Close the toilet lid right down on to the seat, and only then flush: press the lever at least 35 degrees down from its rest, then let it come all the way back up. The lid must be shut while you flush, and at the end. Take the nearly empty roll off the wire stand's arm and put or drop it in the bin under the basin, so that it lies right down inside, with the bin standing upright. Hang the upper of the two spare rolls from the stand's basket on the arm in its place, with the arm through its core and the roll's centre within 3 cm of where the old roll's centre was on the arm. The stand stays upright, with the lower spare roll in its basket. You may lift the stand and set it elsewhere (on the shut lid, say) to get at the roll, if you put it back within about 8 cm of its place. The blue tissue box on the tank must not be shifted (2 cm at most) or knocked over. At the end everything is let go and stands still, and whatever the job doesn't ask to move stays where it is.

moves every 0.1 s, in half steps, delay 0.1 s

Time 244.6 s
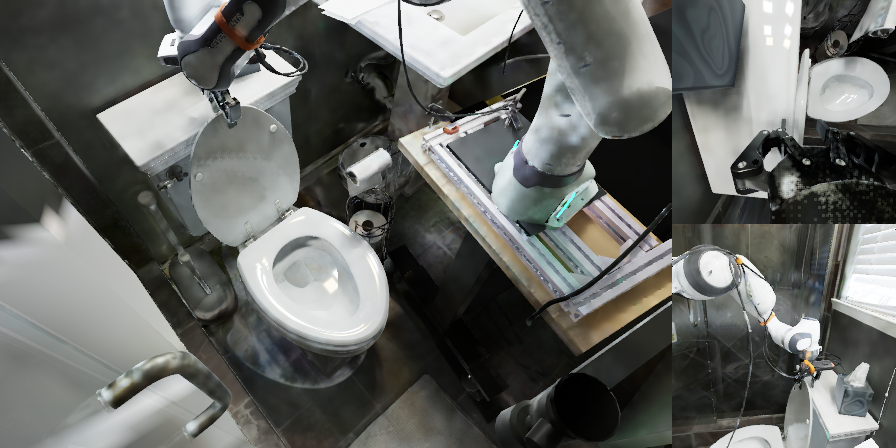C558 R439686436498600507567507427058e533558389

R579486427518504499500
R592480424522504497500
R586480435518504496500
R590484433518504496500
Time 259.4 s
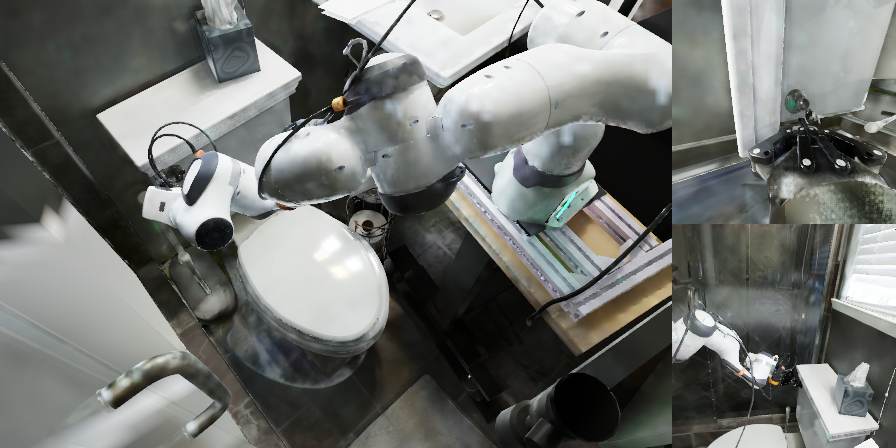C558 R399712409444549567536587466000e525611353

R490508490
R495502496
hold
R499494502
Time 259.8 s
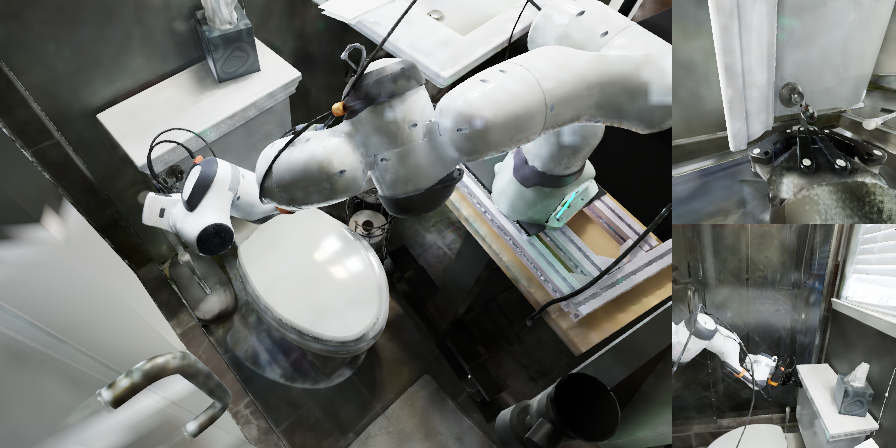C558 R398714407443549566536587467000e525613354

R500494503
R500494503
R502494501
R502496501
R502496501
R503496502
R502496501
R503496502
R502496501
R502496501
R502496501
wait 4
R503500500
R504486501
R506470499
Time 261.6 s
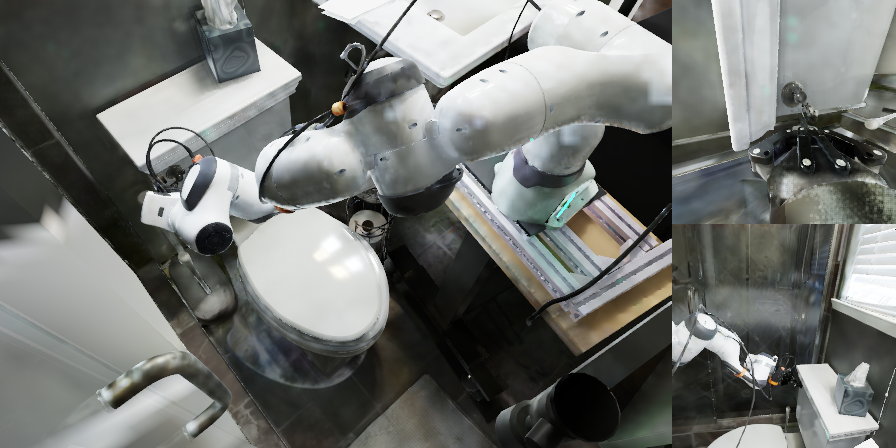C558 R398713408443548567536587467000e525612354

R504444498
R505422494
R526428472
R547442450499496494500
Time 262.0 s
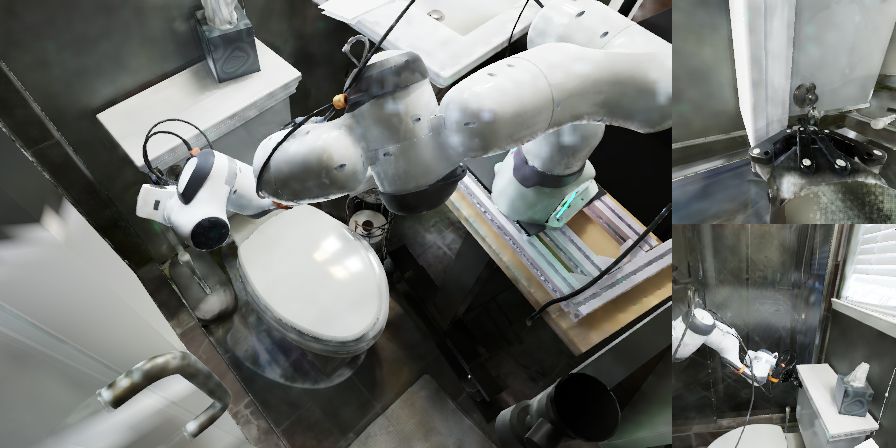C558 R398704408444547568534588467000e526607350

R564458431498496493500
R585478436496502485500
R599490451494506478500
R604496471492510474500
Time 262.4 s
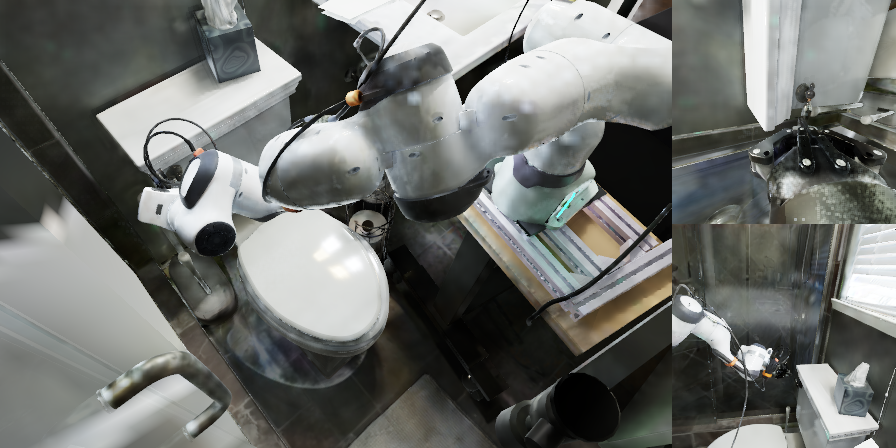C558 R407700399446549568538587467000e530597343

R608504489491514466500
R608508499490516460500
R590506503490516463500
R588510503489516462500
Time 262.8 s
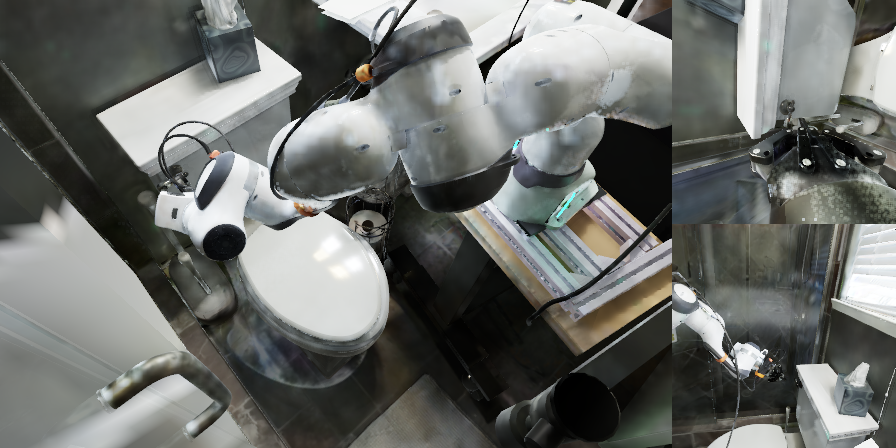C558 R422702399459557571548580463000e532587341

R590510507488518459500
R578510506489516464500
R580510507488516463500
R584512508488518463500
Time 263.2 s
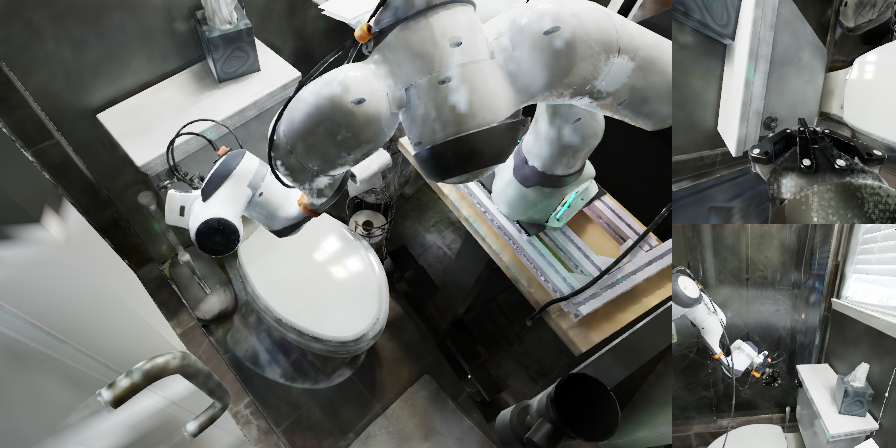C558 R434704401476565572558569457000e532580346

R577512507488516466500
R578512509488518466500
R583512512488518466500
R578512513488518466500
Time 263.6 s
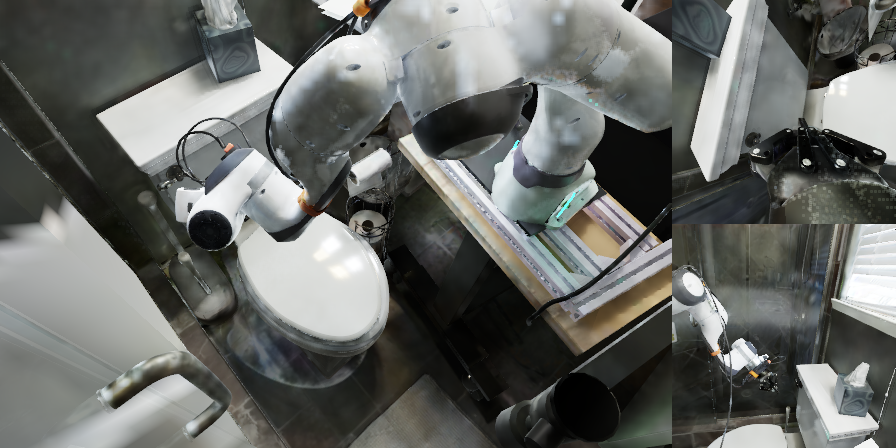C558 R447707403493569572565558450000e531575350

R581514515487518468500
R584514518485518466500
R582514517487518468500
R584514521486518469500
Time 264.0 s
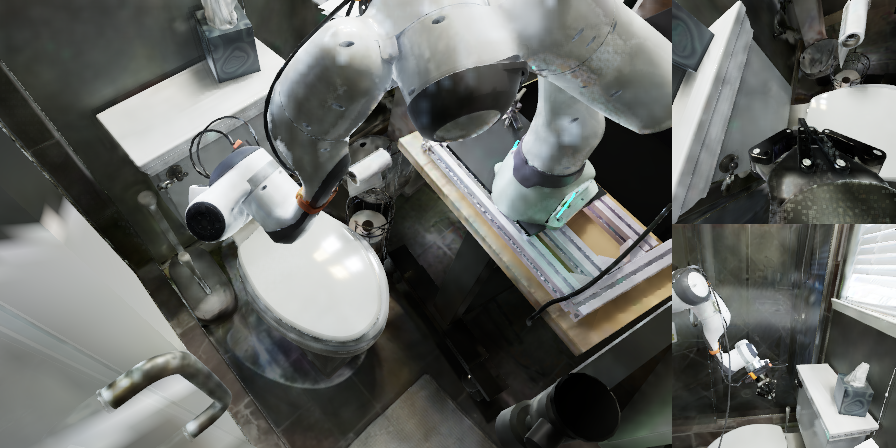C558 R458710405509571570569547444000e530574354

R585516523486518469500
R586516525486520469500
R562512517487516478500
R561512518486516479500
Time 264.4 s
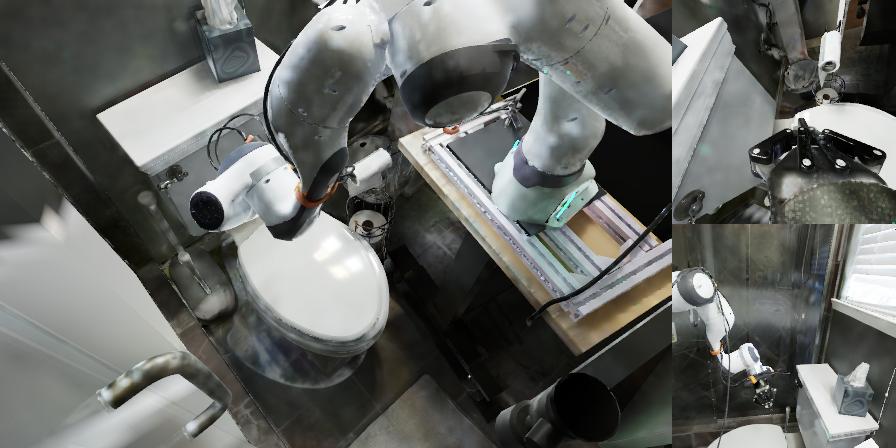C558 R473713410527570566570532436000e529573358

R564512521486516479500
R577514527485518476500
R560512523486514482500
R562514524486516482500
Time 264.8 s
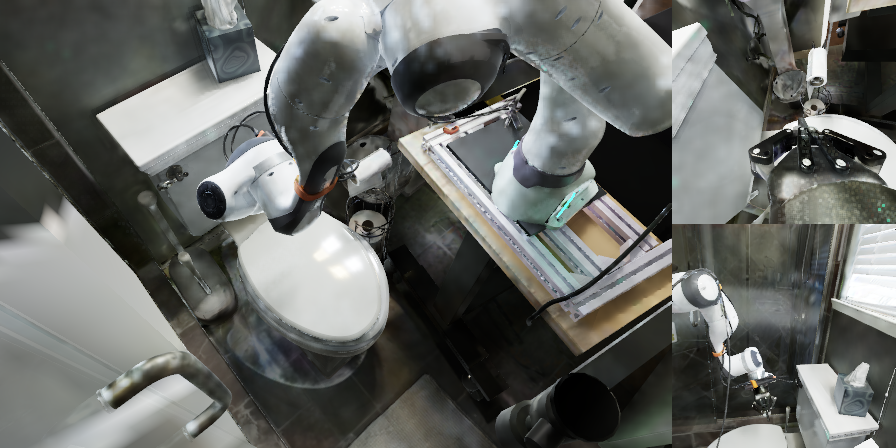C558 R484715414539569561569522431000e528573362

R566514525486516482500
R572516527486518479500
R558514523486516485500
R550514523488514486500
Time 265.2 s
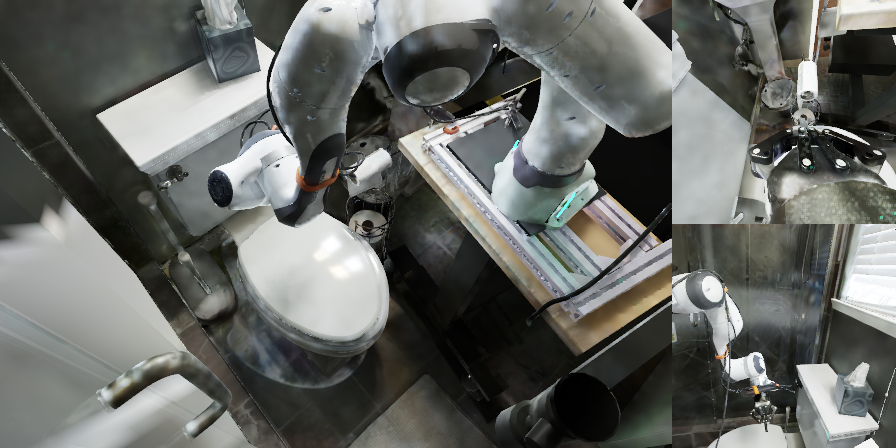C558 R495717419549567556566513426000e527573367

R541514518488514489500
R536514515490512490500
R530516513490512490500
R524516511492510491500
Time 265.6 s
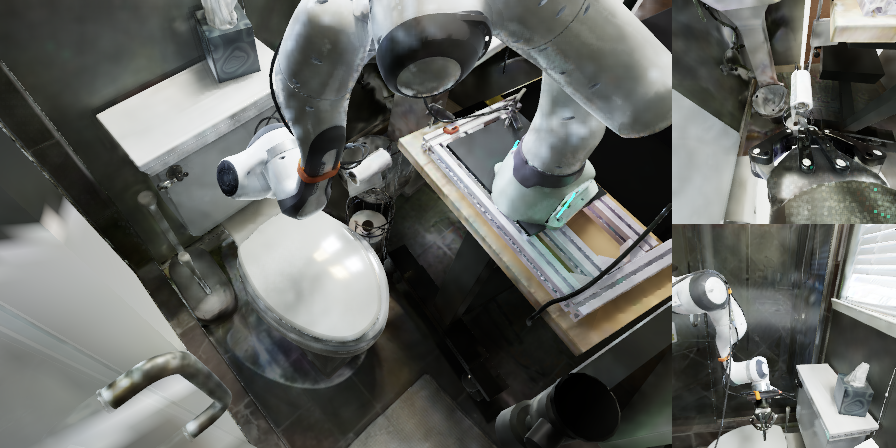C558 R502718422556565552564507423000e526573370

R518516509492510494500
R512516507494510495500
R511516506494508495500
R511516506494508495500
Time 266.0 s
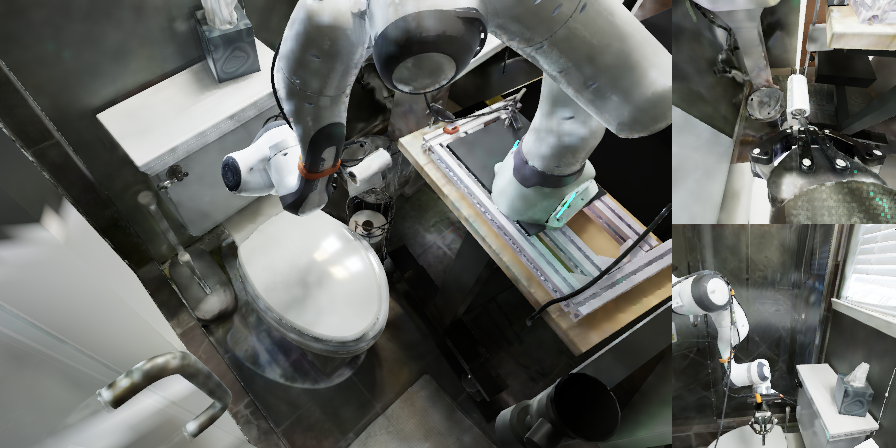C558 R505718424559564550562503422000e525574372

R510516507494508495500
R506516505494508498500
R500514503494508498500
R497514500494506501500
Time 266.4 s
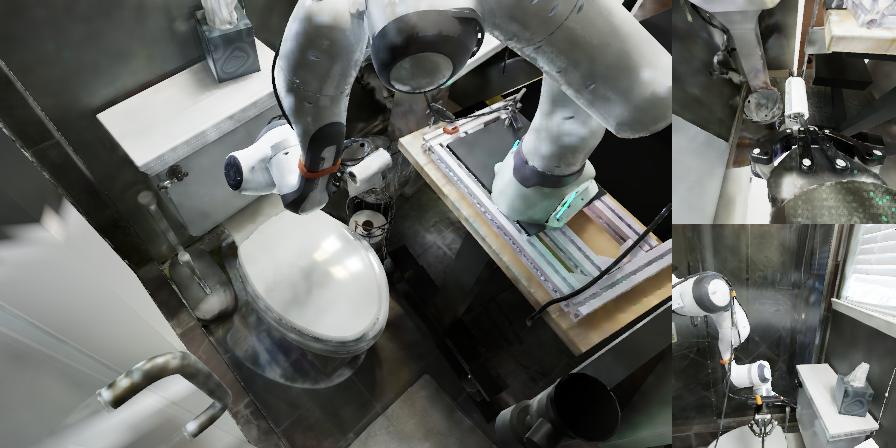C558 R508719424561563549561501421000e525574372

R494512501494506501500
R493512500494506501500
R493512500494506501500
R492512501
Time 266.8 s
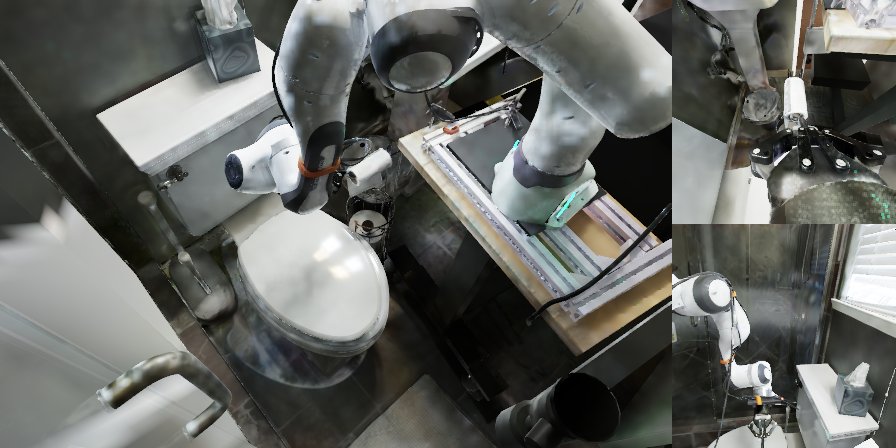C558 R508719424562563547560500420000e525574373

R489510502
R489508502
R492506501
R496504499
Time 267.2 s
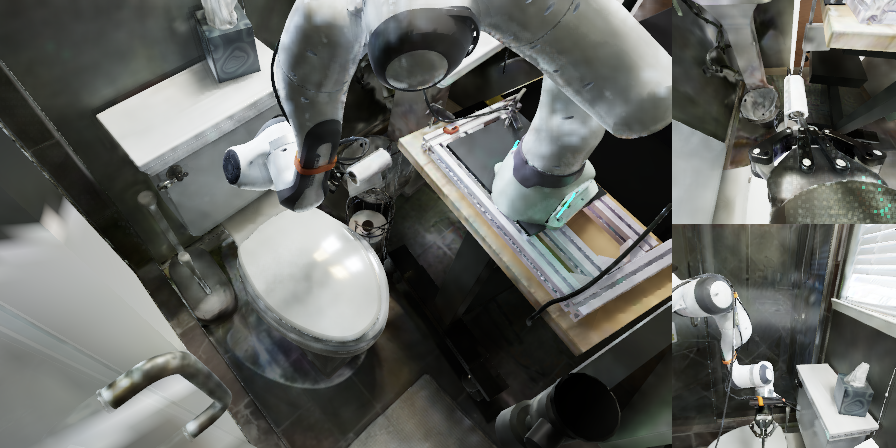C558 R507720425562564545559499419000e525575374

hold
hold
hold
R502496501
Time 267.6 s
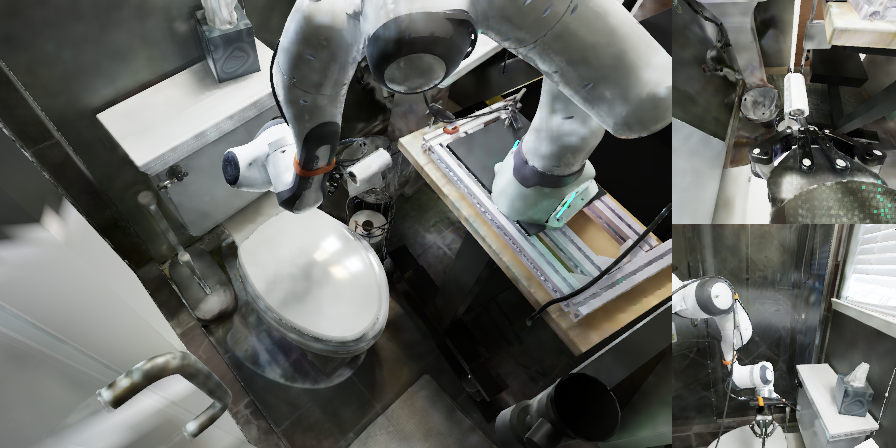C558 R507721424562564545559499419000e524576374

R502496501
R502496501
R502496501
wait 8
R500496500502500501540
R500496500502500501540
R500496500502500501540
R500498500502500501540
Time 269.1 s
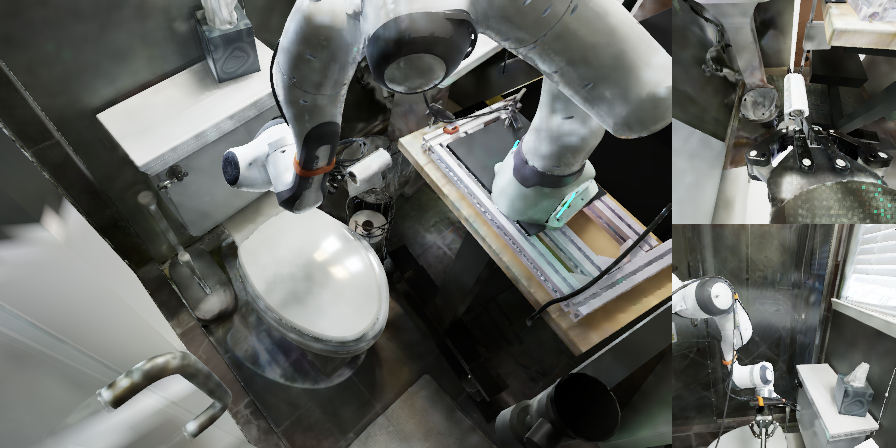C558 R507721424562564545559499419022e524576374

R500498500502500501540
R500498500502500501540
R501498498500500500540
R503500500500500500540
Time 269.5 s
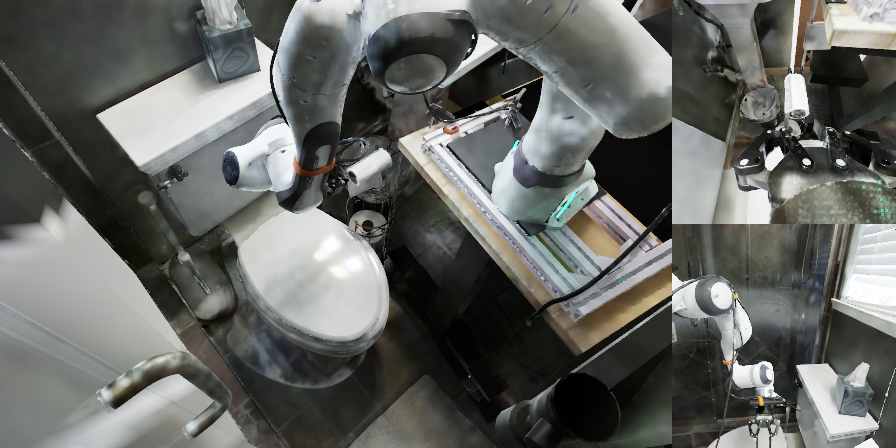C558 R507721425562564545559500420059e524576374

R503500500500500500532
R503500500500500500523
R503500500500500500514
hold
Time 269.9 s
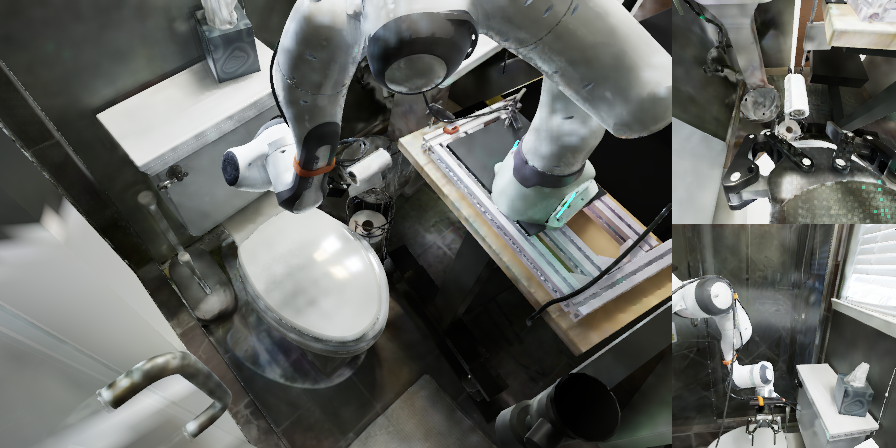C558 R507721424562564545559500420091e524576374

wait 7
R508506506
R518510513
R532518524
R539526534
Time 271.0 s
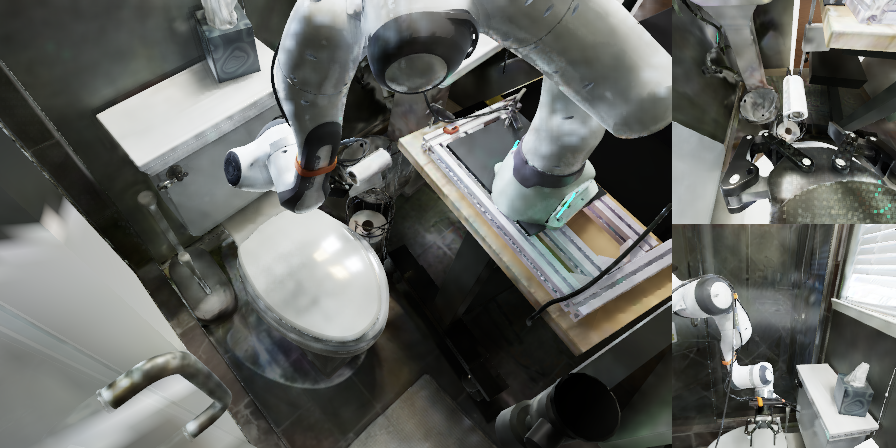C558 R509721425563563545559499419091e524575374

R545534541
R544538545
R531534536
R525538534
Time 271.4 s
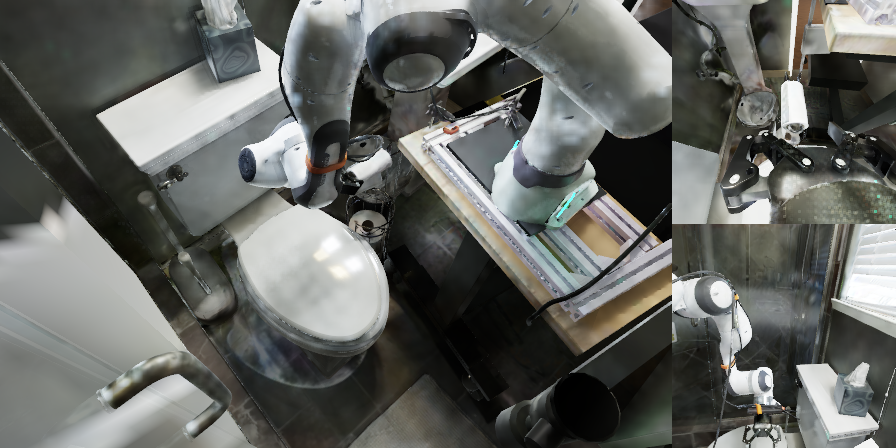C558 R517723429564563545558499419091e524576375

R517538530
R516540529500498503500
R511536526
R508534526
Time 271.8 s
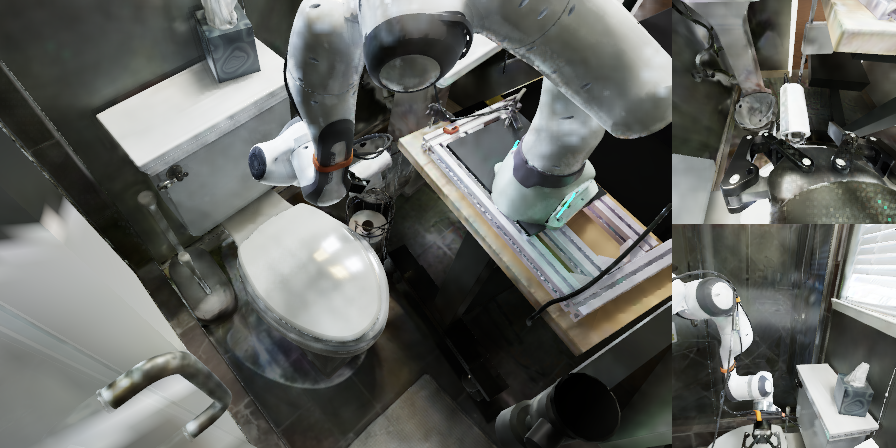C558 R520726432564563544558499418091e524577376

R506534525
R505534524
R506534525
R506534525
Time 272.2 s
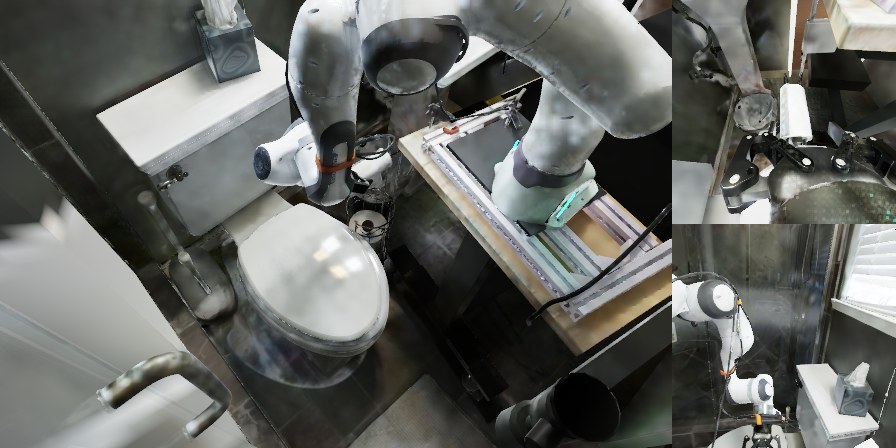C558 R522728433564563544557499418091e523578376

R506534525
R503530520
R500526517
R496522515
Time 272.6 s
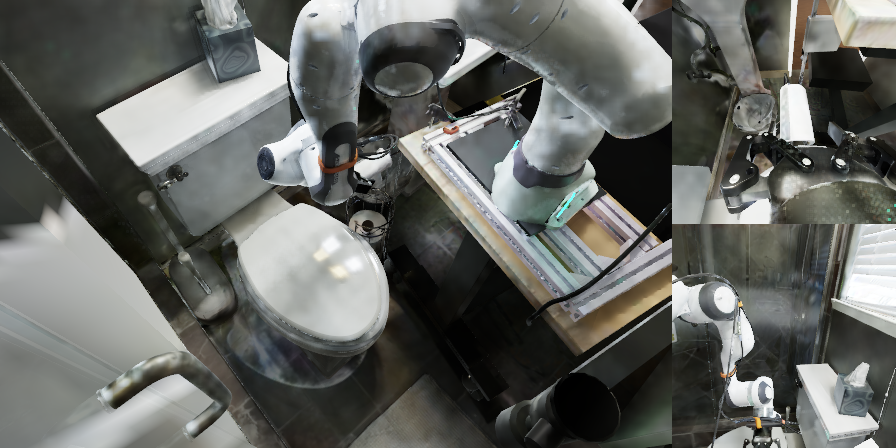C558 R523729434564563544557499418091e523579377

R495520514
R494520515
R496518512
R497516510
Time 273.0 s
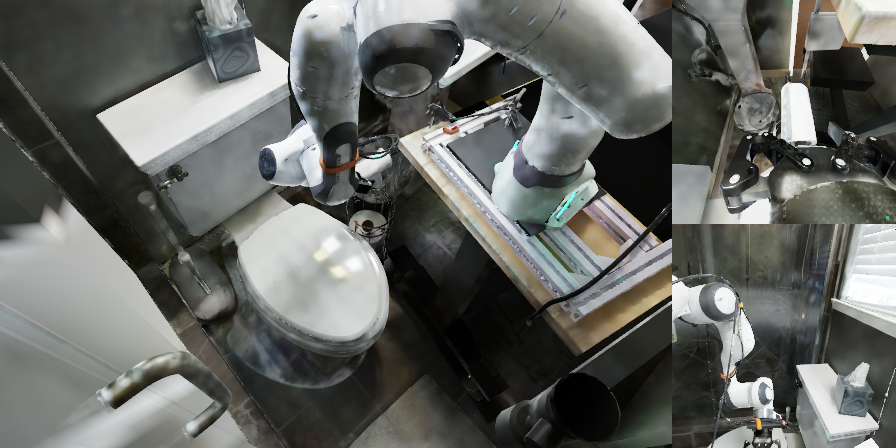C558 R523730435563564545558500419091e523580377

R496510505
R494506501
R492502497
R495500496
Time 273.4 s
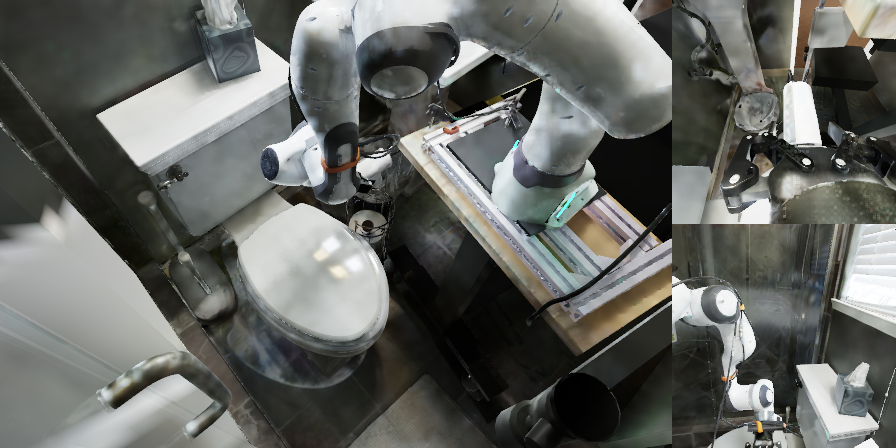C558 R523732436562564545559500419091e522581378

R498500496
R501498496
R502498497
hold
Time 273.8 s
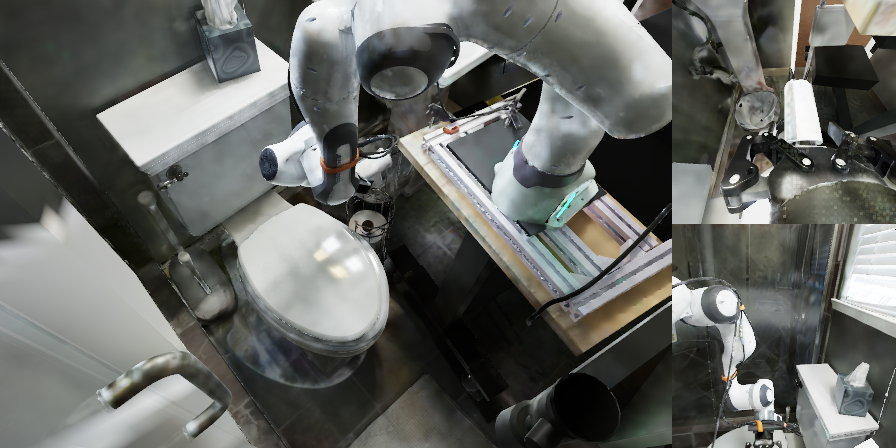C558 R522732436562564545559500419091e522581378

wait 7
R501498498500500500460
R500498500500500500460
R500498500500500500460
R500498500500500500460
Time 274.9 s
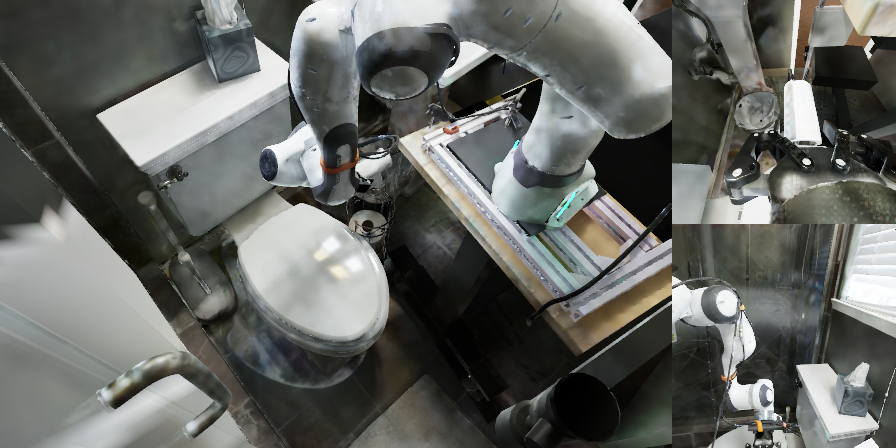C558 R523732436562564545559500419068e522581378

R500498500500500500460
R500498500500500500460
R500500500500500500460
R500500500500500500460
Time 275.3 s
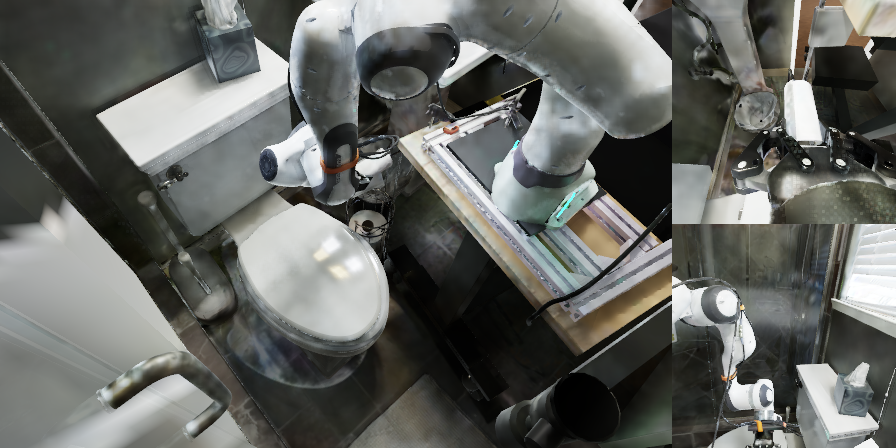C558 R523732436562564545559500419058e522581378

R500500500500500500460
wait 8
R498492499
R497484498
R476478482
R457474468
R434474451
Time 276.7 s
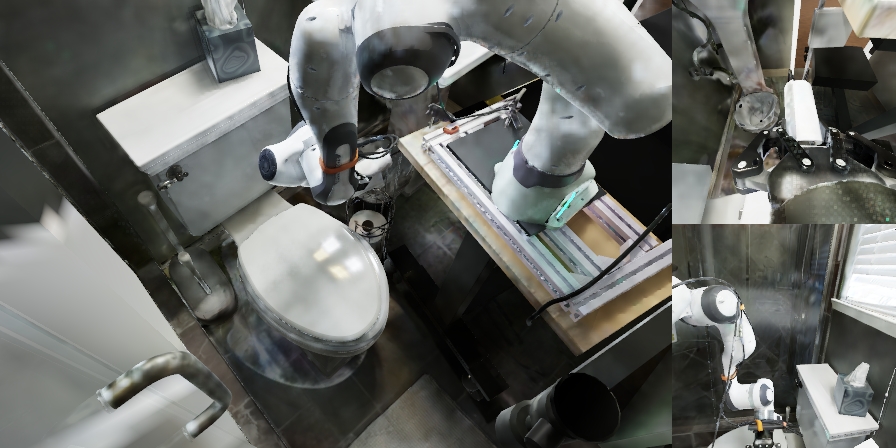C558 R521731435562564545559500419057e522581378

R421476441
R439482452
R438486449
R438492446
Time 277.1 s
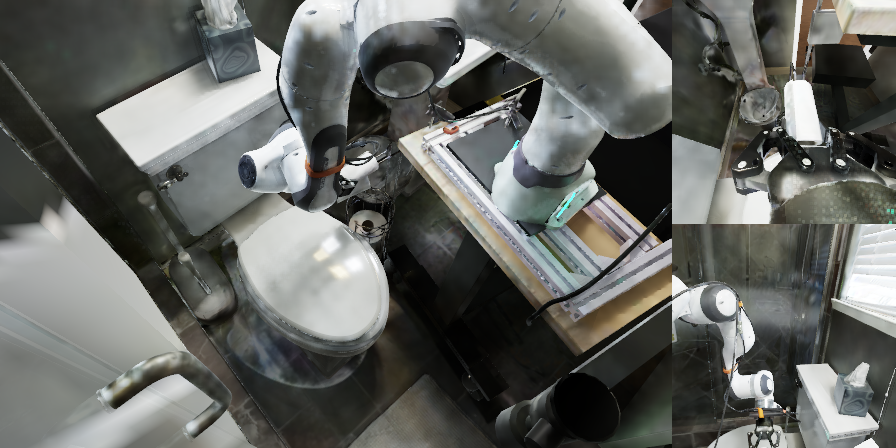C558 R511728428561564546560500420057e523580376

R437494443
R430498440
R425502439
R427506443
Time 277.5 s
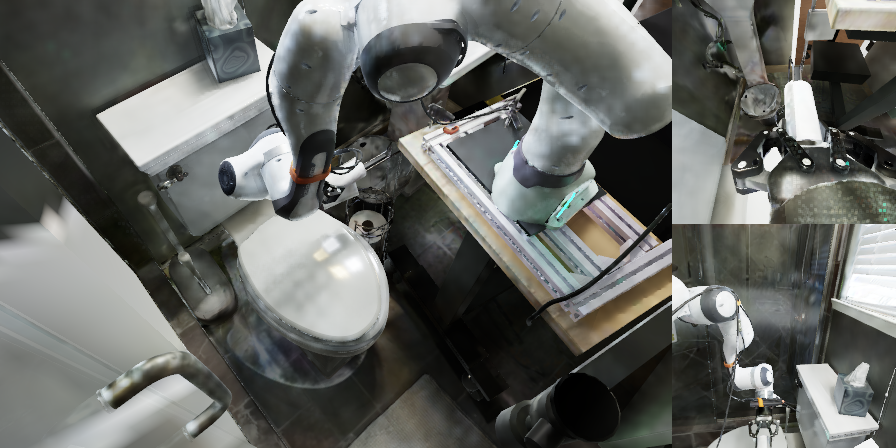C558 R502726422562564546559500419057e523581375

R421504469504494498490
R415504494507488498490
R423506510508486496490
R432504541509478494490
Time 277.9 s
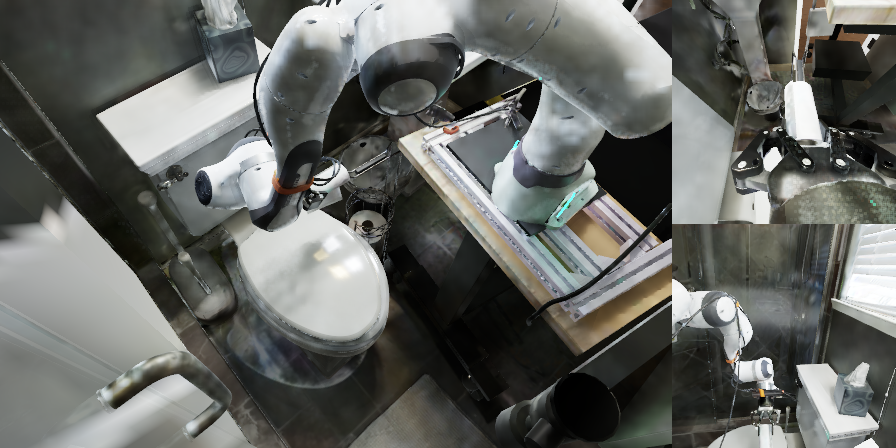C558 R490724417560564548561503421057e522585373

R441500569512472494490
R447498588515468494490
R460498570512472494490
R477498570509474492490
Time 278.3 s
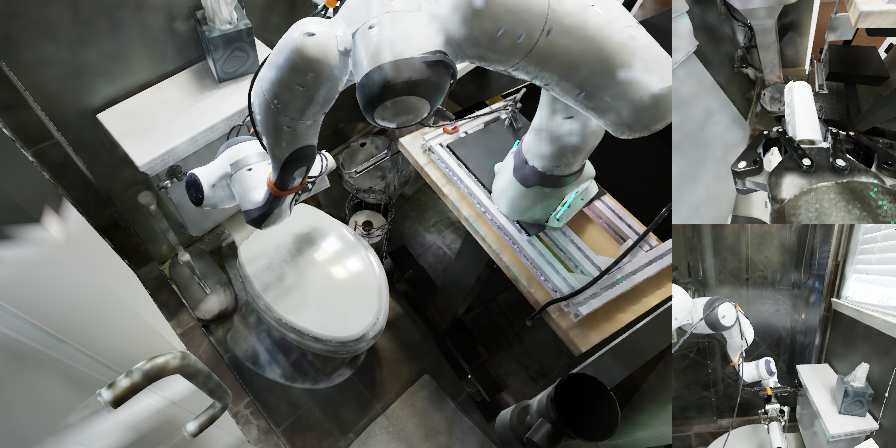C558 R484722428556559558568507427057e521589373

R492500574506474492490
R502498584506472492490
R504502568504476495490
R521500566502480494490
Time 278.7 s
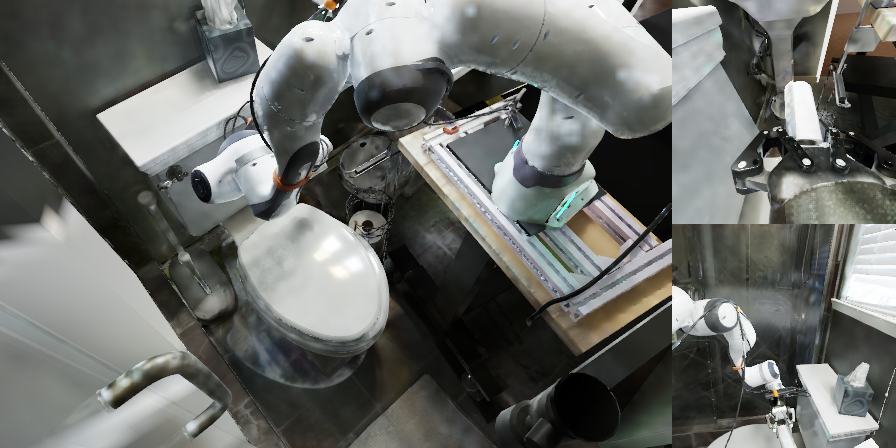C558 R484721440552554566574508434057e521591374

R532498564499482494490
R543496569498482493490
R538494556498484493490
R544490555495484494490
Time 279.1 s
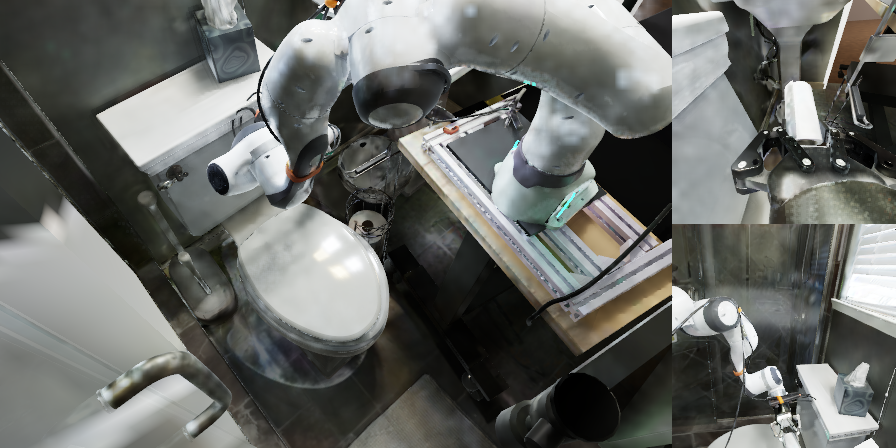C558 R490721450551551570578508438057e521590375

R545488556493486492490
R552486564493486492490
R542486551492488494490
R546492552491488496490
